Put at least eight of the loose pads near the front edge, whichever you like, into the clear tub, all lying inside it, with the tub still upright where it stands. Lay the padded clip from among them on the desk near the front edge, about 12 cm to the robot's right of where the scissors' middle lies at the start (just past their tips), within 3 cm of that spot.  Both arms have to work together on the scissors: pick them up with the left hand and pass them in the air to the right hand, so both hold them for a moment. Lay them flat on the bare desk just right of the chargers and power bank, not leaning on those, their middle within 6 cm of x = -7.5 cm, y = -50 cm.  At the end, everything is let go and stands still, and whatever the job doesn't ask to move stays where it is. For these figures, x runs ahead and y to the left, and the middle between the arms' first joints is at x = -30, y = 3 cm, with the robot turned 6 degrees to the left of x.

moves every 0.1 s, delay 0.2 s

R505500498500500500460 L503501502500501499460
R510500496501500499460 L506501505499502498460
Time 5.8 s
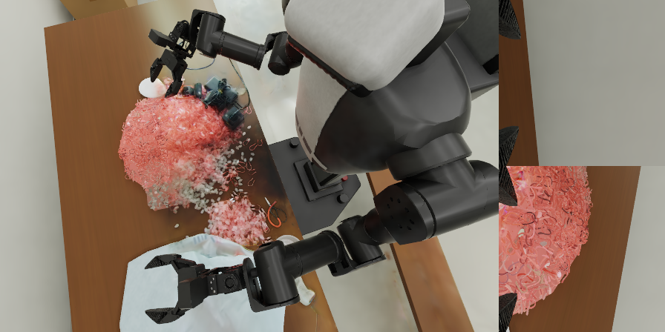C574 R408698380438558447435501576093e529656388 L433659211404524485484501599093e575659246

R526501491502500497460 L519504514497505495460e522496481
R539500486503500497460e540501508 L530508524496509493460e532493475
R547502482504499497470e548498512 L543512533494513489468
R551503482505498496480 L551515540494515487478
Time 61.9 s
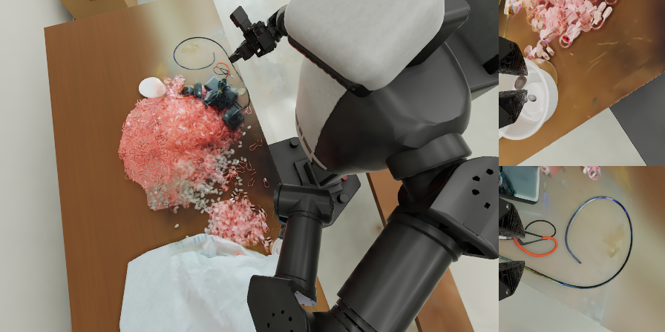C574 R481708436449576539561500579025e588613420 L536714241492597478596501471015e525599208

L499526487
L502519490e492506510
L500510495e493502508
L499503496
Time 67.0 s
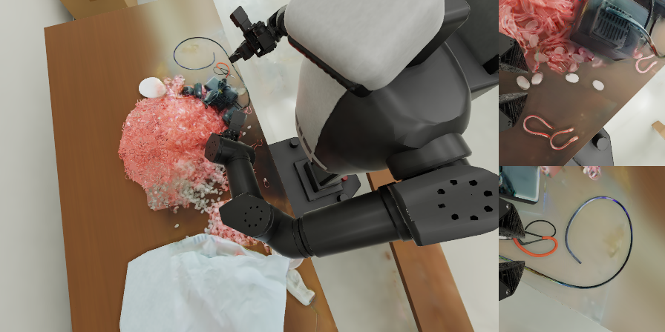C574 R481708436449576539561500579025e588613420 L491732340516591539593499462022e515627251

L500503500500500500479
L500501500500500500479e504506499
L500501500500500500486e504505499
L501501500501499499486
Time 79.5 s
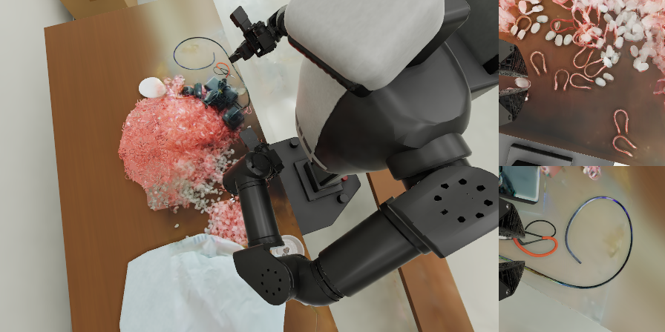C574 R481708436449576539561500579025e588613420 L512717299495600509587500549012e524624226

L525493439487521499490e493470485
L525494438486521499490e492468487
L524494434485522499490
L526496436486522499490
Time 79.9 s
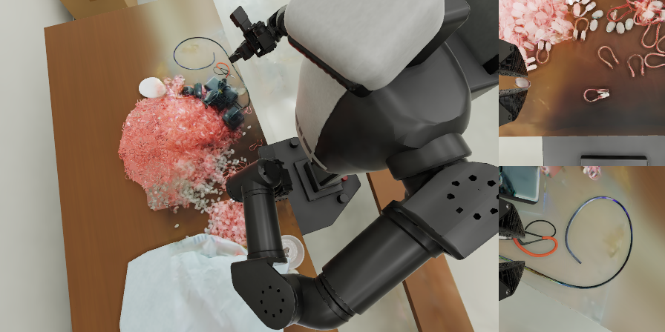C574 R481708436449576539561500579025e588613420 L522714275498600491598503520012e522615219

L527496438487522498490e500481490
L528496438487522498490e497479494
L521503443488519499490
L518512452490515498490
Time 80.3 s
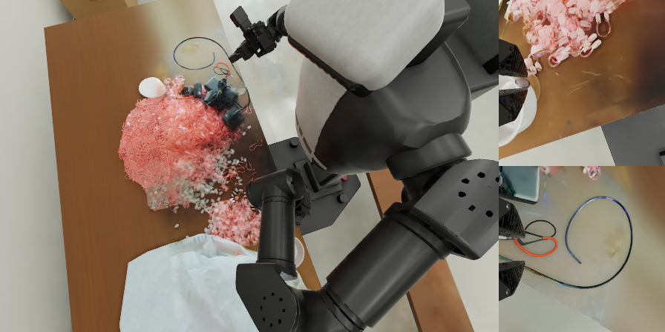C574 R481708436449576539561500579025e588613420 L531712249493596473599504488012e522608214

L511523466494507498490e493495506
L506530476497501498490e487493513
L497525481
L498518485
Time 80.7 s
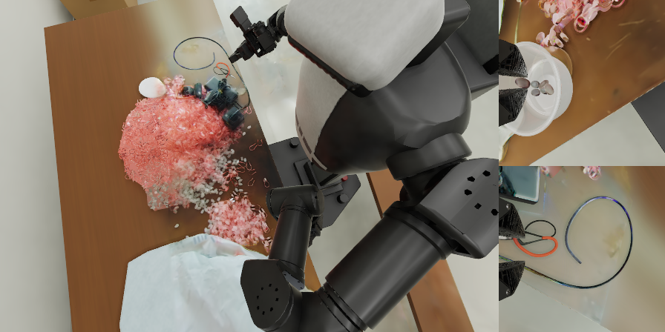C574 R481708436449576539561500579025e588613420 L536719234489593466596500471012e521605214

L499510493e494498507
L500503496e494496506
L498500497
L499500498
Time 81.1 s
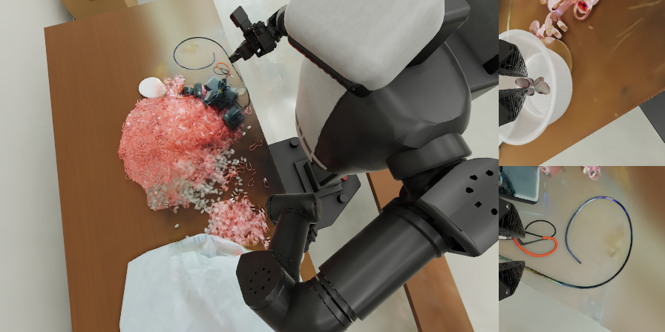C574 R481708436449576539561500579025e588613420 L536726230490593464596499471012e519605218

hold
hold
hold
hold
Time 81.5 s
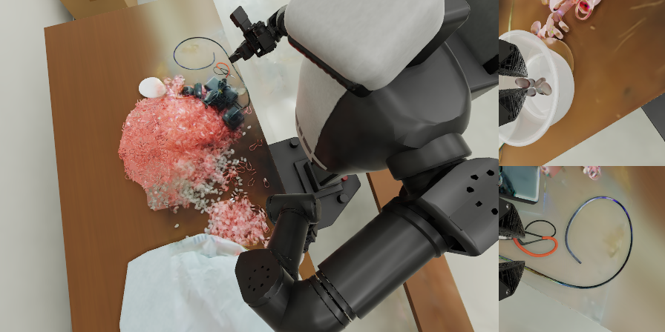C574 R481708436449576539561500579025e588613420 L536726229489593464596500471012e518604218

hold
L500500500500500500514
L500500500500500500511
L500500500500500500508
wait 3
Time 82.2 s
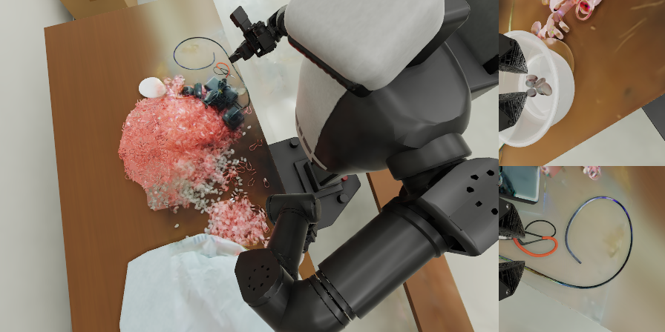C574 R481708436449576539561500579025e588613420 L536726229489593464596500471020e518604218

hold
L501492503
L502484506
L501472516
L500465522e486479513
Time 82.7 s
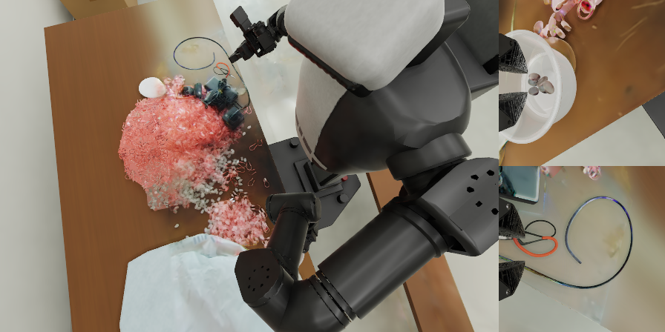C574 R481708436449576539561500579025e588613420 L536723230490592463596499471020e517603219

L489476540508494501500e484470514
L477486549513488501500
L472495556515484501500
L469501560516483501500
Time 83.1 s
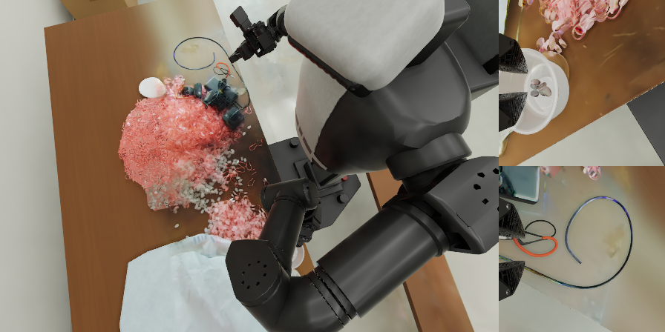C574 R481708436449576539561500579025e588613420 L535713241493595468598500478020e514597221

L469504561515483501500
L469505560515483501500
L471507560516483500500
L470508559515483500500
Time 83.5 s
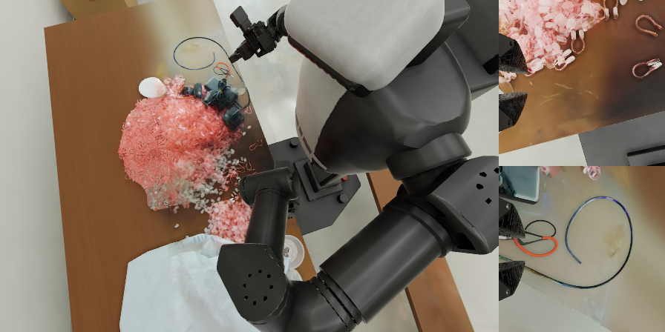C574 R481708436449576539561500579025e588613420 L524714265498599489600502502020e514595221

L471511558514483502500
L471513559514483504500e506534506
L473515558514483505500e509539507
L473516558514482505500
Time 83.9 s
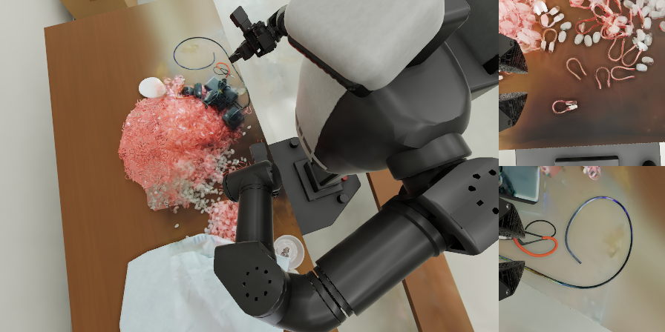C574 R481708436449576539561500579025e588613420 L512718289496599509596501527020e514602223

L473517556514483505500
L473518556513484506500
L479516545510487505500
L485513537509490503500e513531515
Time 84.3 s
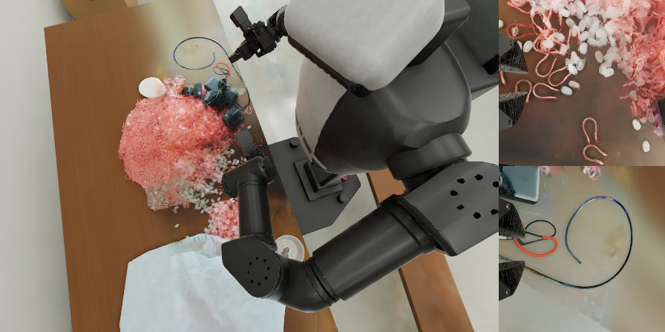C574 R481708436449576539561500579025e588613420 L499724312483595527586502551020e517617228

L490508521505494502500e511522508
L496503511503497500500
L498500505
L498499501
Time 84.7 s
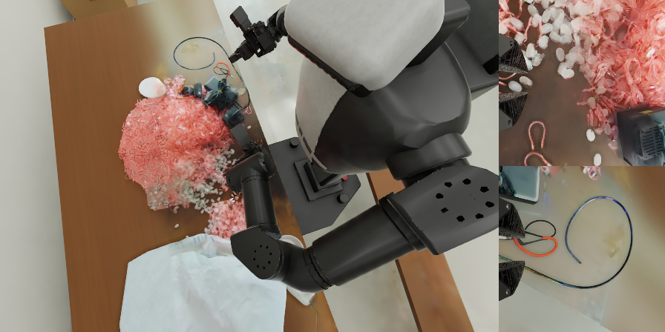C574 R481708436449576539561500579025e588613420 L494729325475591533580500561020e521627233

hold
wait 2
L499504500
L499510500
L500511499
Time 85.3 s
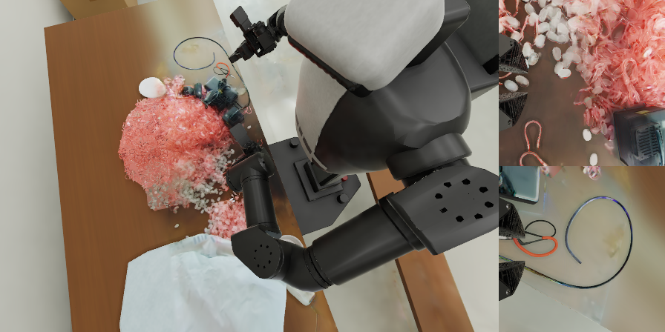C574 R481708436449576539561500579025e588613420 L493729325475591534579499561020e521627234

L502508499
L501506500
L501506500e506509501
L501504500500500500480e506508501
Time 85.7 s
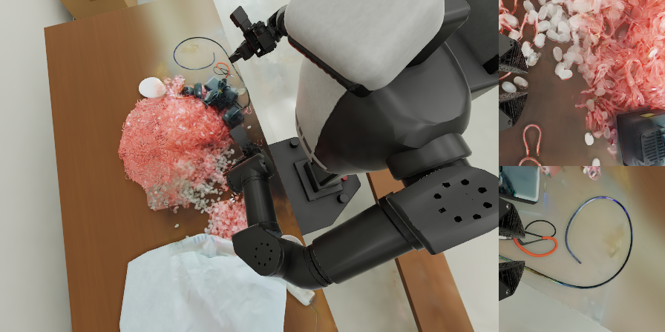C574 R481708436449576539561500579025e588613420 L493732325475591534579499561020e522629234

L501501500500499499480
L499501498499499500487
L499501498500500500488
L500500500500500500488
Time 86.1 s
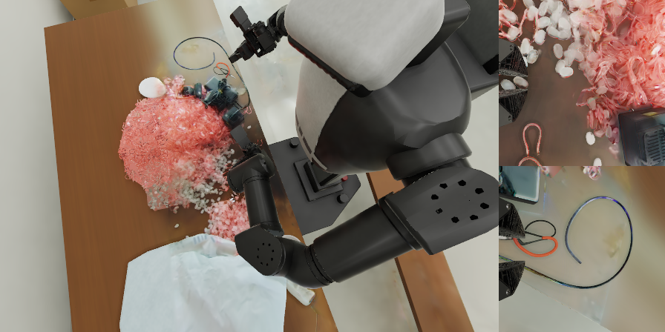C574 R481708436449576539561500579025e588613420 L493733325475591534579499561013e523631235

L499500498499499500488
L500494498
L500487498
L500483499
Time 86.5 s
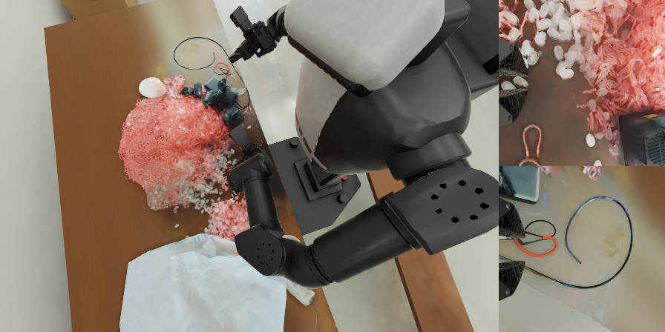C574 R481708436449576539561500579025e588613420 L493733325475591533579499562013e523630234

L499483499
L500490500
L499495500e503502497
hold
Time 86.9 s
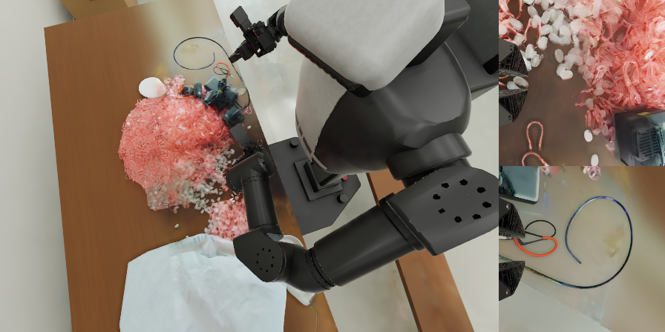C574 R481708436449576539561500579025e588613420 L493728325475591533579499562013e523629233

hold
hold
hold
hold
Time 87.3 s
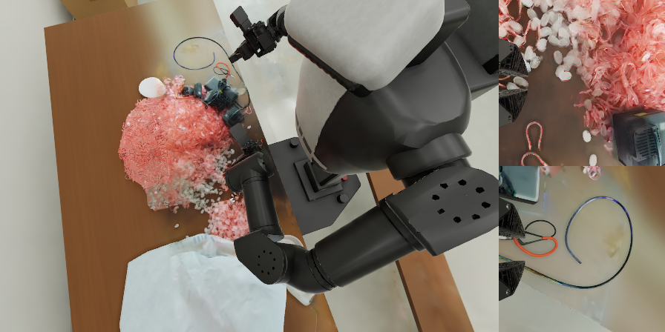C574 R481708436449576539561500579025e588613420 L493727324475591533579499562013e523629232

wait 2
L503499495499502500490
L505497491498503499490
L513493475494508497490
L520488462491512496490
L524485451489514495490
L528483446488516494490
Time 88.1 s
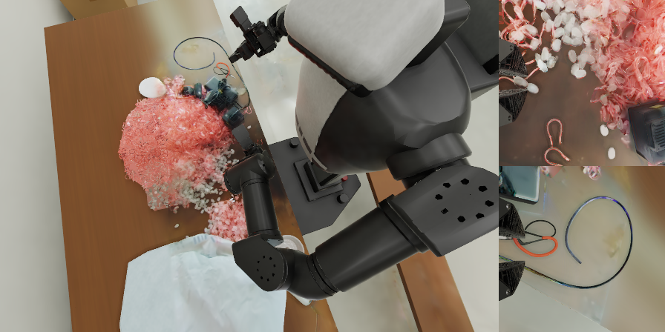C574 R481708436449576539561500579025e588613420 L499724315482594528585501553013e522623228

L528483442487517495490
L528484442486517495490e499475483
L529487442486517495490e500479486
L528488443486517497490
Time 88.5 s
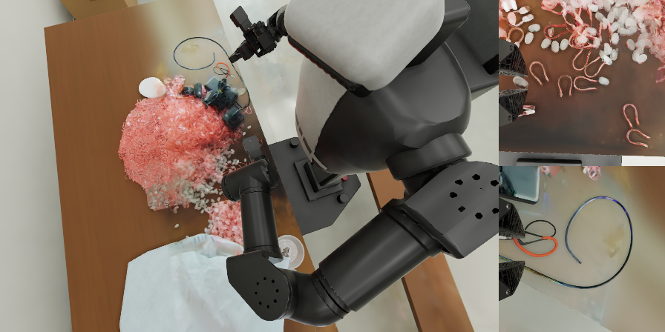C574 R481708436449576539561500579025e588613420 L510719295494599515594501533013e520613221

L529489441485517499490
L530491441485517500490
L530493440485517500490e496478497
L530495440485517500490e493479501
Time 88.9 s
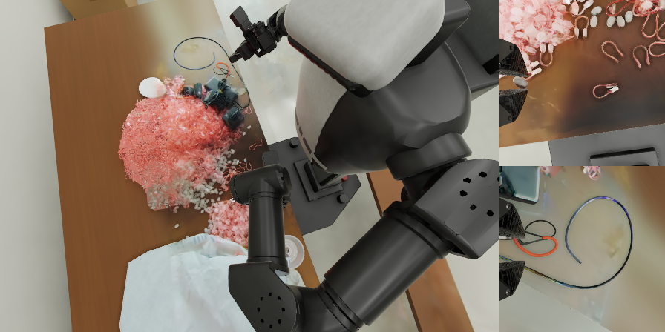C574 R481708436449576539561500579025e588613420 L523714268498600492600503506013e520605216

L530495438484518500490
L532495438484518499490
L526505449487514499490e494500508
L519514458490511499490e491502513
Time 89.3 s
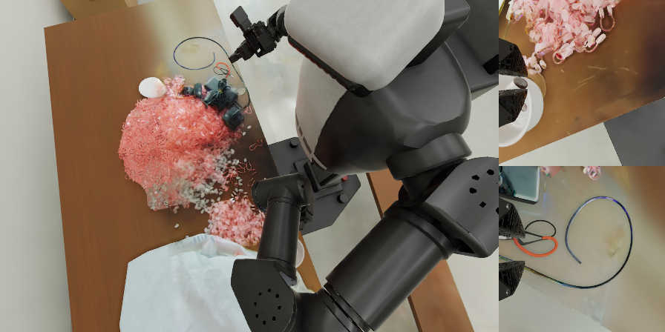C574 R481708436449576539561500579025e588613420 L533712247492596474599503483013e519600215

L506523467494507500490
L502530477497502499490
L501525485e495504509
L500518489e493502510
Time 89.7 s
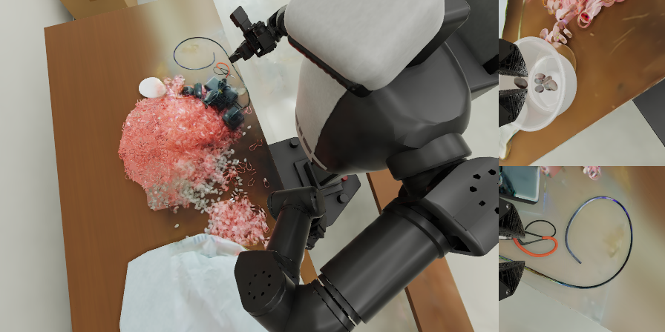C574 R481708436449576539561500579025e588613420 L538719232489593465595501470013e518602218

L497509493
L499503496
hold
hold
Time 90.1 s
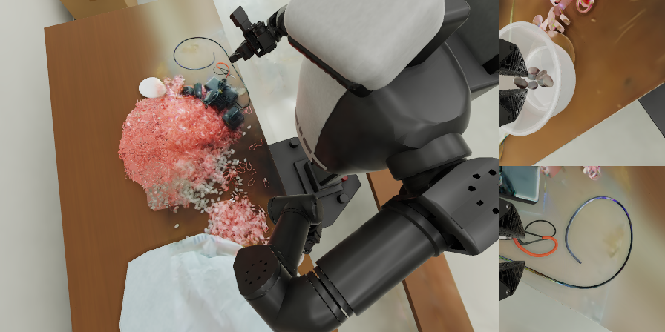C574 R481708436449576539561500579025e588613420 L538725229489593464596500470013e516603220

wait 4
L500500500500500500514
L500500500500500500509
L500500500500500500507
hold
hold
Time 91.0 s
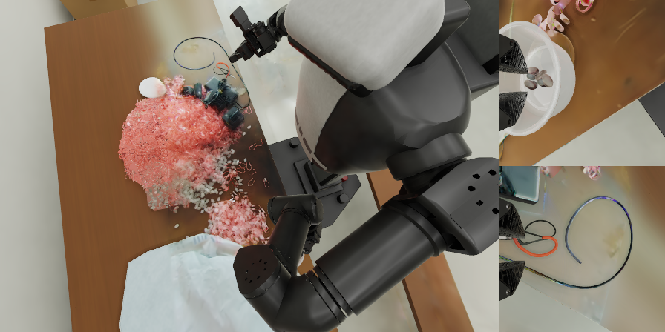C574 R481708436449576539561500579025e588613420 L538725229489593464596499470020e516603220

hold
hold
L501492503
L502484506
L501473515
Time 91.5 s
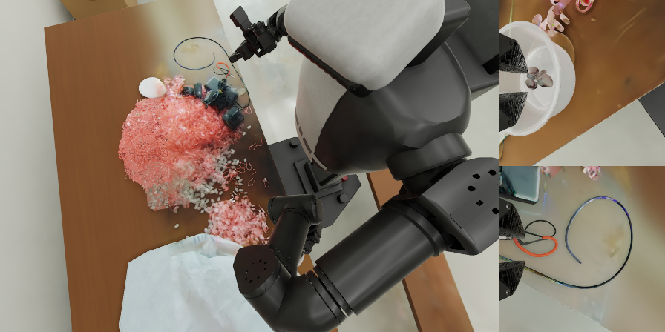C574 R481708436449576539561500579025e588613420 L538724229489593464596499470021e516603220

L500466521
L489475539507498499500e488474511
L480487551513496498500e488468510
L470495557515497499500
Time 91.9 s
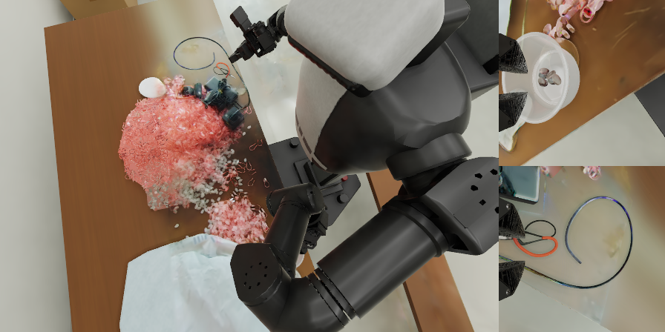C574 R481708436449576539561500579025e588613420 L540714235492593464596498472021e515599220

L471500559515496498500
L471503560515496498500
L469504559515495498500e500502500
L470506558514495498500e501509499
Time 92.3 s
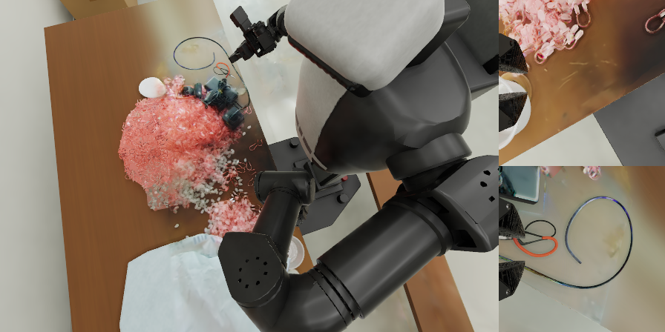C574 R481708436449576539561500579025e588613420 L529713261498599487598499478021e512591224

L470508559514494498500
L471511558515495498500
L470512557515495499500
L472514555514495499500e503528505
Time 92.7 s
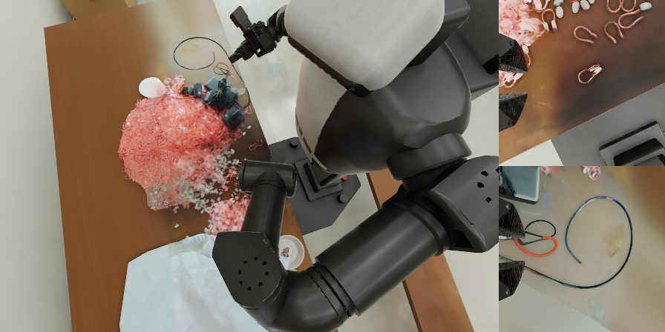C574 R481708436449576539561500579025e588613420 L518716282502600505599499484021e511594225

L471516556514495499500e504534507
L473517556515494498500
L472518554514495498500
L477516544511496499500
